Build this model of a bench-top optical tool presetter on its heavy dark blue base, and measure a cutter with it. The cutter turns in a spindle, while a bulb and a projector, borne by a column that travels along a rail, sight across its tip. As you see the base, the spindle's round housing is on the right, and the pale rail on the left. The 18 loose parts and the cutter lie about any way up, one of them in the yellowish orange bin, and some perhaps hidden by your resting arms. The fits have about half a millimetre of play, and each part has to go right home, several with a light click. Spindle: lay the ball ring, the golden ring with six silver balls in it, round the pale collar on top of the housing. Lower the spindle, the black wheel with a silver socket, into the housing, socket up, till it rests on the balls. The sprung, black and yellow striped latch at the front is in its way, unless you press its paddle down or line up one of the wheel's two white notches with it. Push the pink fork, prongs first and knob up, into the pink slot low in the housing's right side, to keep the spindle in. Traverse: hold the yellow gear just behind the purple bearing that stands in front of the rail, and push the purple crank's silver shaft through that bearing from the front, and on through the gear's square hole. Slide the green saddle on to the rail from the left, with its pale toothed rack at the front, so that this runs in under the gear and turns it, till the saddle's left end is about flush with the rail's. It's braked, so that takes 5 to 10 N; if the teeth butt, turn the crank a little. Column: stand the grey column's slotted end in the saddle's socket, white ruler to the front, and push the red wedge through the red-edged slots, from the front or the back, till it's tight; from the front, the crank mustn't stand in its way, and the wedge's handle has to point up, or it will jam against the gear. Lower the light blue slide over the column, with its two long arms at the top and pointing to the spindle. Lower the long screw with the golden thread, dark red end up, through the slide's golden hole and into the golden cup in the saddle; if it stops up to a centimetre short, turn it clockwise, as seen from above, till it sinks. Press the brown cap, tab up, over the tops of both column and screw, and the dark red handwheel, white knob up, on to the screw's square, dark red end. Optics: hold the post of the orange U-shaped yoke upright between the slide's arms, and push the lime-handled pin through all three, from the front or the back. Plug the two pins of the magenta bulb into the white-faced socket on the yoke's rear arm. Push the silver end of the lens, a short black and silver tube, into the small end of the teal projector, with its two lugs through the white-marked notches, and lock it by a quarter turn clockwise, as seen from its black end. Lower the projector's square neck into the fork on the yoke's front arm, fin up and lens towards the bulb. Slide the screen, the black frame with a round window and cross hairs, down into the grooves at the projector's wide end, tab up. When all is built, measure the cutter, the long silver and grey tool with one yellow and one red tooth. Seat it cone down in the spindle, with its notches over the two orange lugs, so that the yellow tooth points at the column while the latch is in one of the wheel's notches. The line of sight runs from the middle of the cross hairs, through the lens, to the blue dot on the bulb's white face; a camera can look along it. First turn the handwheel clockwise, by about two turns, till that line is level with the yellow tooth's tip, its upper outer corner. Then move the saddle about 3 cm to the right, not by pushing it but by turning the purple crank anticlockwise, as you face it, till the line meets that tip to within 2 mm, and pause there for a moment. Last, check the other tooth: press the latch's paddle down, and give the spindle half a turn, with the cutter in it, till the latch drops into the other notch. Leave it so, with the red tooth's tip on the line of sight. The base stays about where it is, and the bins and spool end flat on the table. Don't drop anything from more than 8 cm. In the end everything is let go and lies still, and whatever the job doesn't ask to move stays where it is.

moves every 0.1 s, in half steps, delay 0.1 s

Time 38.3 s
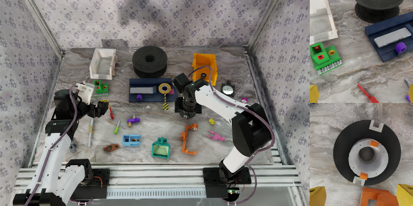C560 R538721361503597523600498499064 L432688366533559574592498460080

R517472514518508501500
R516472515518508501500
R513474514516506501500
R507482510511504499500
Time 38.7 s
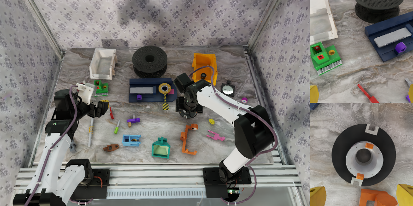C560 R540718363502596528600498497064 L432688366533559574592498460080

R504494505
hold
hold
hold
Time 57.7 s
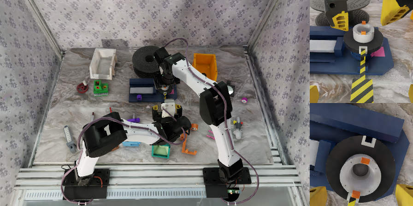C560 R515718399491595529594498533059 L507713367498540592600497503080

R601470491488486497500
R605480481486482498494
R599490470484478499494
R593492462482476499500
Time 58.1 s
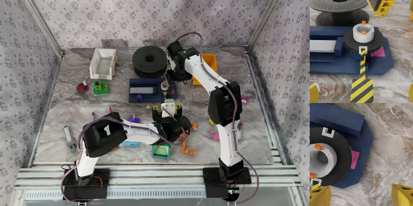C560 R532714400493596527592496538052 L507713367498540592600497503080

R563490469486480502500
R560490468488480503494
R565492459486478504494
R580494453485478505500
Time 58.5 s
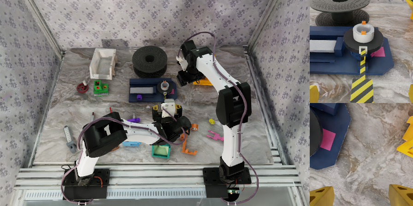C560 R543713397492597522589497546046 L507713367498540592600497503080

R563490465489484505500
R561492459490482507493
R559494451488478508494
R568496443487476510500
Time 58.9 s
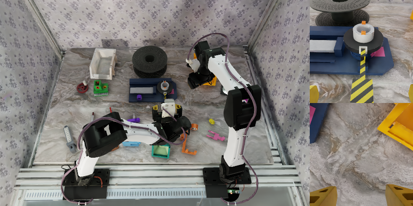C560 R554712393490598518585498553040 L507713367498540592600497503080

R554492455489482509500
R554494449490482511494
R550498440490478511494
R557502428489476514500
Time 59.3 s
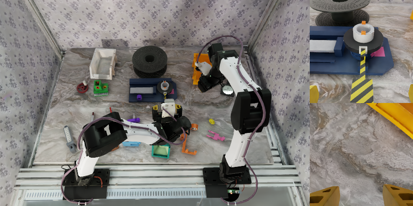C560 R566712387487598515580502560035 L507713367498540592600497503080

R544496447492480512500
R541496444493480514500
R536502433492476517500
R542506419493474519500
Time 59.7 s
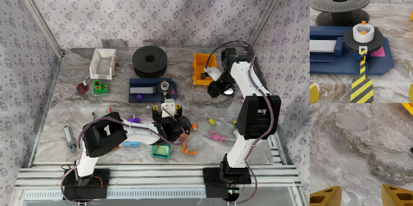C560 R573712381484598513575504566035 L507713367498540592600497503080

R534500439494482516500
R526500436497480517500
R522504428498476519500
R527510411497474523500
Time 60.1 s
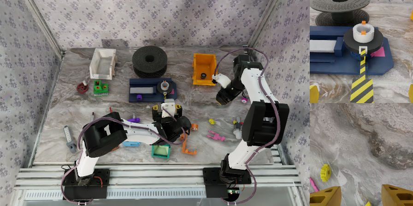C560 R580714372480597511569507572035 L507713367498540592600497503080

R521502435500480520500
R510504434503478521500
R503510424504476523500
R505516410505474526500
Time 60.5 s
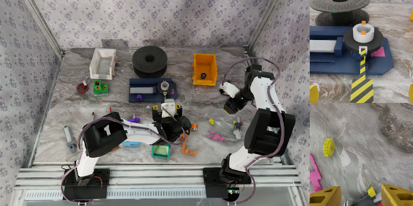C560 R586716362474596510562508578035 L507713367498540592600497503080

R506506436505482522500
R494508439510478522500
R484514430513476525500
R482522416516476526500
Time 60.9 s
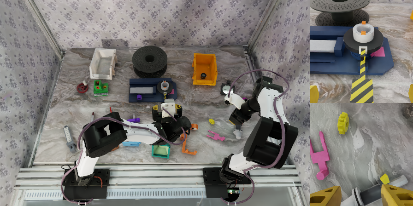C560 R588719351468594511555509583035 L507713367498540592600496503080

R486512440514480522500
R480510456518480520500
R474512463518482520500
R473514460516486521500
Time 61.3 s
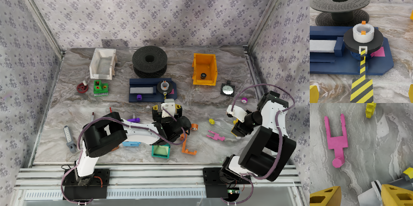C560 R588722341463592514548506588035 L507713367498540592600496503080

R477508469517488519500
R477504479516488517500
R478506486514492516500
R479506492511494515500
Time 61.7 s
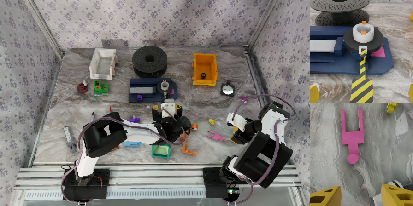C560 R587725337460590517542502591035 L507713367498540592600496503080

R480508494509496516500
R481508493509498516500
R481508493509500516500
R482504495508500514500
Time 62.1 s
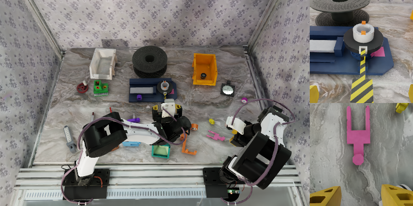C560 R586727335458589518540500592035 L507713367498540592600496503080

R482498499507500515500
R484496503507502515500
R484494503504502514500
R483494501502504514500
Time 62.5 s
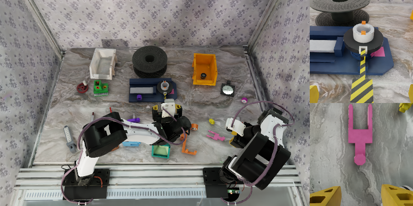C560 R586728335458589519539498592035 L507713367498540592600496503080

R482494499502504514500
R482494499502504514500
R484494499502504514500
R486496498501502511500
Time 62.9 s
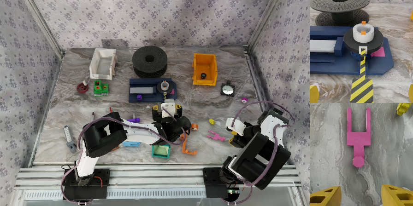C560 R585727336456587522540497592035 L507713367498540592600496503080

R489498494497500508500
R490500492496500506500
R491500491495500504500
R494502492495500504500
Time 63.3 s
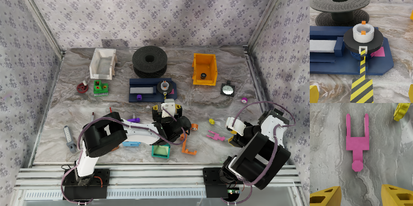C560 R584727336454586522540498591035 L507713367498540592600496503080

R497500493
R498502496
hold
hold
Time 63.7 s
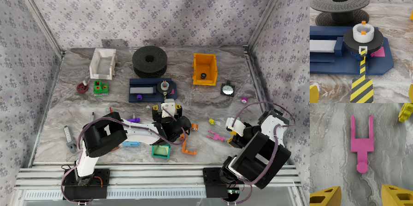C560 R584727335453586521540500591035 L507713367498540592600496503080

hold
R495520504
R490534507501500497500
R492534510
R497532523507500490500
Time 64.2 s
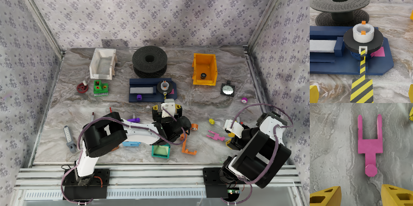C560 R581731333450585518540504592035 L507713367498540592600496503080

R505528531508502490500
R505528531508504490500
R509522529507504492500
R509518529509504491500
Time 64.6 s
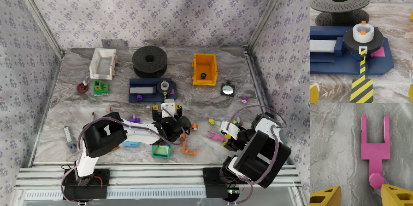C560 R579735334451585518539503592035 L507713367498540592600496503080

R508518527507504492500
R504518527507502492500
R504516523506502493500
R506514523506502495500
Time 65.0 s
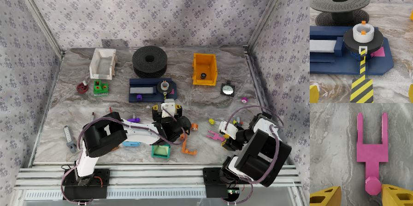C560 R578737334451586518539503592035 L507713367498540592600496503080

R507514525508504494500
R506512523508502494500
R506508523508502494500
R509504524508502494484
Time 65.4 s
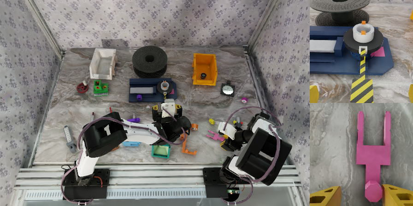C560 R578739335452586518540503592035 L507713367498540592600496503080

R508502523508502494484
R507502521508502494492
R506502519508502494500
R507500516506502495500
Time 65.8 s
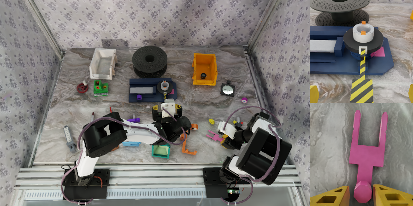C560 R579739336453586520540501592020 L507713367498540592600496503080

R506500513505502496500
R504498509503500497486
R502498505504500498486
R503498503502500499493
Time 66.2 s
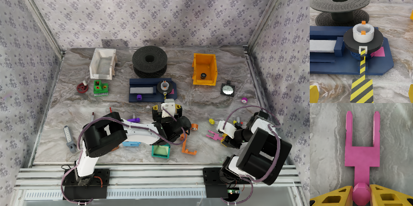C560 R579739337454586521541500591013 L507713367498540592600496503080

R503498503502500499493
R503498501502500499493
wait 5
R500494500
R500488500
R500484500
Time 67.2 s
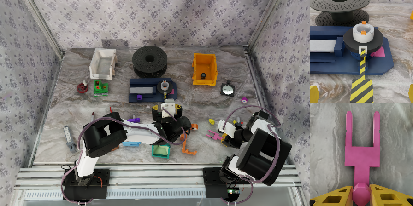C560 R579739338454586522541498591013 L507713367498540592600496503080

R499480498
R498474496
R498470496
R496466495
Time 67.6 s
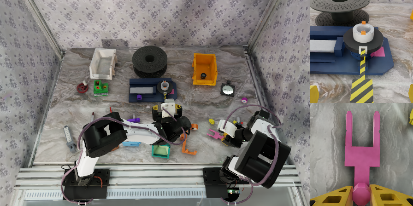C560 R580736339455586524540496591013 L507713367498540592600496503080

R494464492493500503490
R494458492493498503490
R495454489493498503490
R492442517493486503490
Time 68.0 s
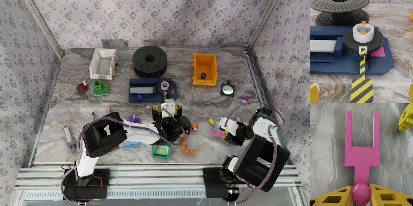C560 R580731340456586524540495591013 L507713367498540592600496503080

R489434543492476506490
R481446564492470506490
R473468567490472507490
R467484563488476508490
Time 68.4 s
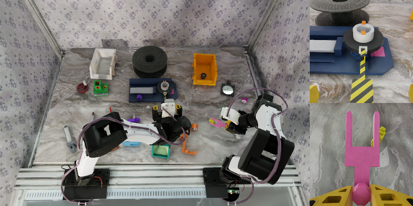C560 R579722351454586519528494596013 L507713367498540592600496503080

R475490542489484505490
R472494546491488504490
R467498553491490504490
R460502571491488504490
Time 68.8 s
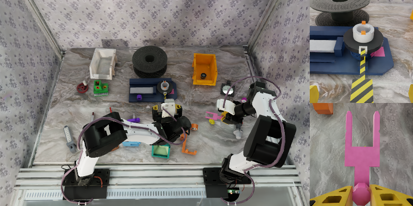C560 R575721360451586513518495598013 L507713367498540592600496503080

R470502555491492504490
R469506558495494502490
R464508565497494503490
R454512578497490503490
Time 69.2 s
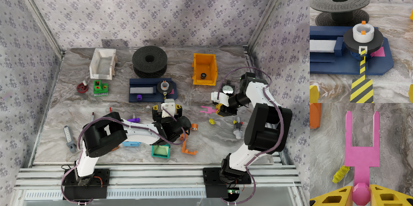C560 R570722369450586508511498599013 L507713367498540592600496503080

R465512562497494503490
R463514563499494503490
R457514566499494503490
R445520578499490503490
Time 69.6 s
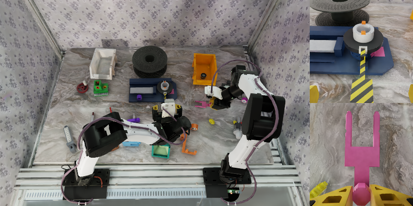C560 R564724379449586505505498600013 L507713367498540592600496503080

R457518559496494502490
R455520556496494502490
R451522557496494502490
R438528568496492502490
